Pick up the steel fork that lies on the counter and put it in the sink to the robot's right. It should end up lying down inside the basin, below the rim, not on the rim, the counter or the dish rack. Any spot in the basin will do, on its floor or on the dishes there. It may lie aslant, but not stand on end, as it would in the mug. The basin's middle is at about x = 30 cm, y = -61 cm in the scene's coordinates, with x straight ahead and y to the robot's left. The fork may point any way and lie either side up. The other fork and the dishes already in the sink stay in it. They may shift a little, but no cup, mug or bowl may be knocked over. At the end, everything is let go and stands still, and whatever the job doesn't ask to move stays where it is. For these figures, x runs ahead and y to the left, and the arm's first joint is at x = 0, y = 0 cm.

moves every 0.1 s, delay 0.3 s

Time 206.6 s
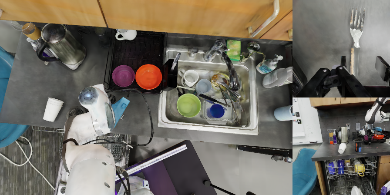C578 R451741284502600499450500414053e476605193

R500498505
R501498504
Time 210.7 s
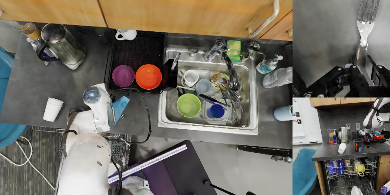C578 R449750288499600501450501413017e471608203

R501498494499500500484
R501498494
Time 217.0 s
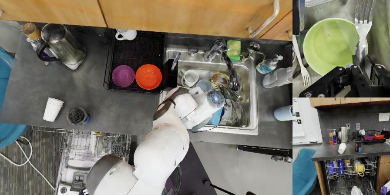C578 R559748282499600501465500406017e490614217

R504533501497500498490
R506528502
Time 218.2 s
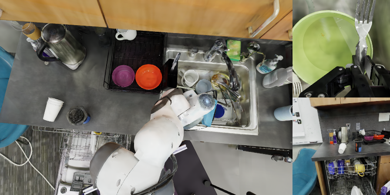C578 R557761282499600500465499406017e490619225

hold
hold
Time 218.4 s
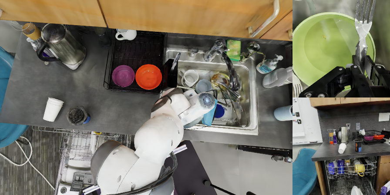C578 R558762283500600499465499406017e490620226

hold
hold
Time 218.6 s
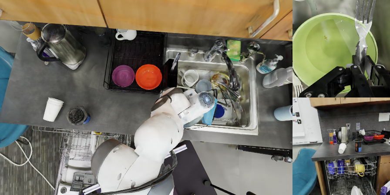C578 R558762283500600499465499406017e490621227

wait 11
R499499499500500500520
R499499499500500500520
R499499499500500500520
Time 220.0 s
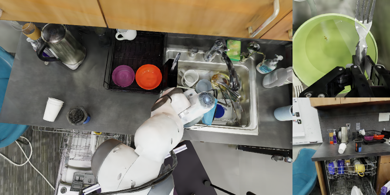C578 R558762283500600499465499406017e490621227

R499499501501500500510
R500498502
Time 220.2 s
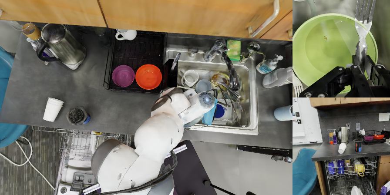C578 R558762283500600499465499406027e490621227

R500498502
R500498501
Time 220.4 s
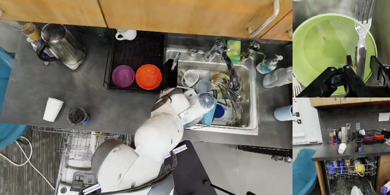C578 R558762282500600499465499406037e490621227

hold
hold
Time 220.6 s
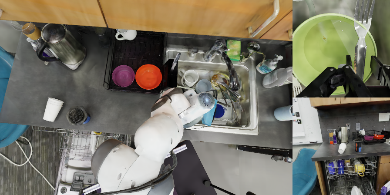C578 R558762283500600499465499406037e490621227

hold
hold
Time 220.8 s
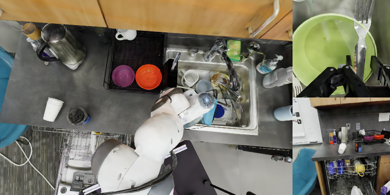C578 R558762283500600499465499406037e490620227

hold
R500488501
R500478501
R500459500
R499442497
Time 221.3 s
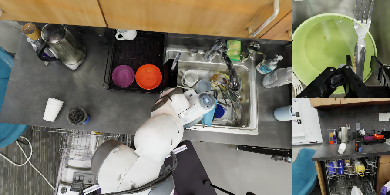C578 R558761283500600500465500406037e490620226

R496435494
R493434494498502502500
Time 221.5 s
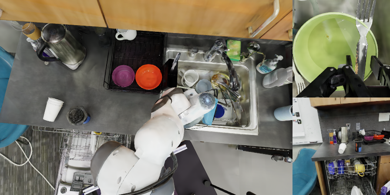C578 R559758284501600501466502406037e490618223

R492447493497502502500
R494461493497502501500
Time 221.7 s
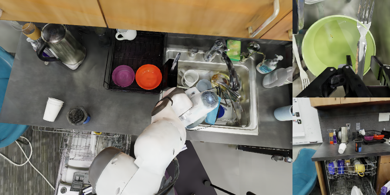C578 R560749285501600502466502406037e490615218

R496479493496502500500
R497491493495502500500
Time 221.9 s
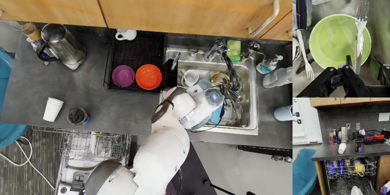C578 R559739285500600503466503406037e490611211

R498499493495502500500
R499501493495501499500
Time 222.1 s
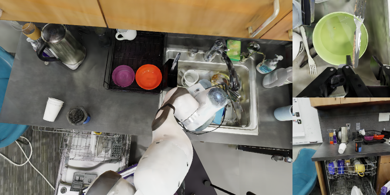C578 R559734285499600504466504406037e490610207

R500501494495501499500
R500500494495501499500
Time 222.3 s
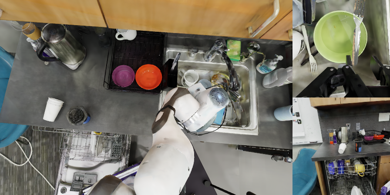C578 R558734284499600504466503406037e490609205

R500500496496502499500
R501499498497501499500
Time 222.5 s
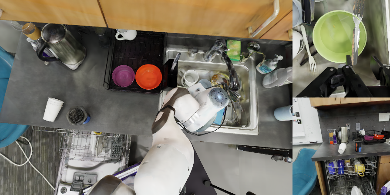C578 R558734284499600503466503406037e490609205

R502499500
R503499501
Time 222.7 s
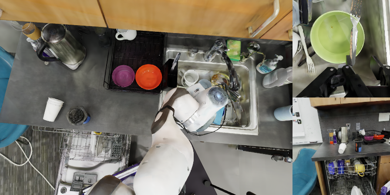C578 R558734283499600502466501406037e490609205

R503499501
R503499502
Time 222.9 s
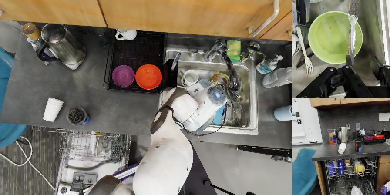C578 R557734283500600500465500406037e490609205

R502500502
R502500502
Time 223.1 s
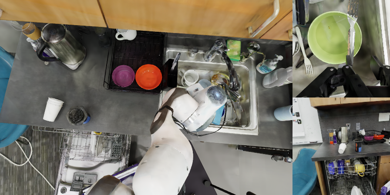C578 R557734282500600500465500406037e490609205

R502501501
R501502500
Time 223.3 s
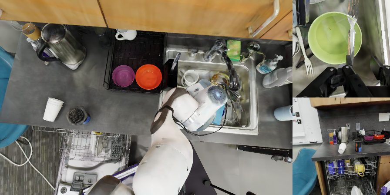C578 R558734283500600500465500406037e490609205

R501502500
hold
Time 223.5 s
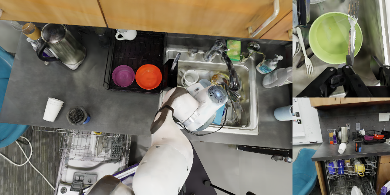C578 R558734283500600500465500406037e490609206

hold
hold
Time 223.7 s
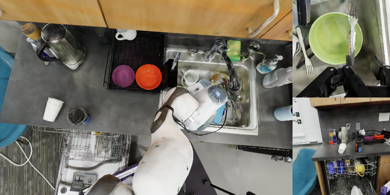C578 R558734283500600499465499406037e490609206

hold
hold
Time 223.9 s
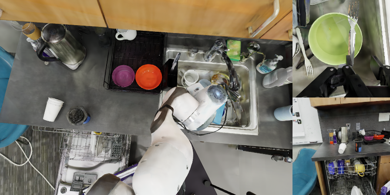C578 R558734283500600499465499406037e490609206

hold
hold
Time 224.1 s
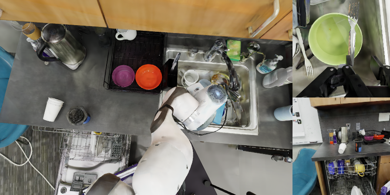C578 R558734283500600499465499406037e490609206

hold
hold
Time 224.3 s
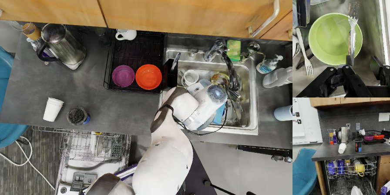C578 R558734283500600499465499406037e490609206

hold
hold
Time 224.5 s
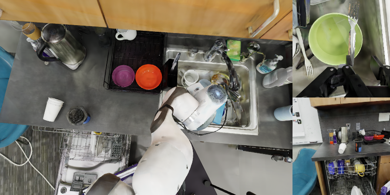C578 R558734283500600499465499406037e490609206

hold
hold
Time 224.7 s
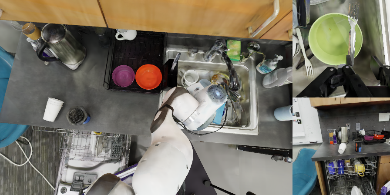C578 R558734283500600499465499406037e490609206

hold
hold
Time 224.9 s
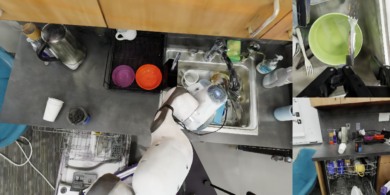C578 R558734283500600499465499406037e490609206

done
